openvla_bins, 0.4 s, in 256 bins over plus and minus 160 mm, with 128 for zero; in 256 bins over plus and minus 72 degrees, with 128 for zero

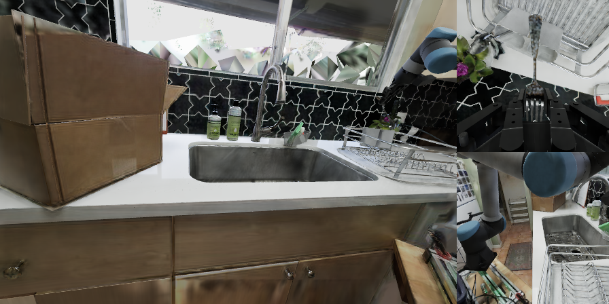R 764 -253 892, -6 61 79, -92 26 -28, 24. Camera 511, 10 -94 -33

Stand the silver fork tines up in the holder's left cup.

136 112 153 151 156 162 0
